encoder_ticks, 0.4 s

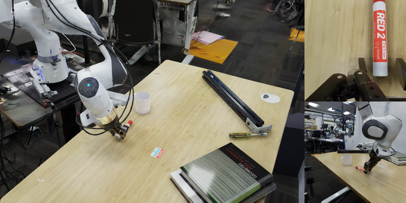R joints -25 40 12 -113 20 137 40, 539 -54 18, -12 41 -91, 96 29 0, 41. Camera 1253 -630 792, -56 61 -56, 74 67 0
1764,2499,2189,762,2279,3610,2503,41

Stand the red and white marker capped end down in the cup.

1768,2495,2186,762,2274,3607,2510,0
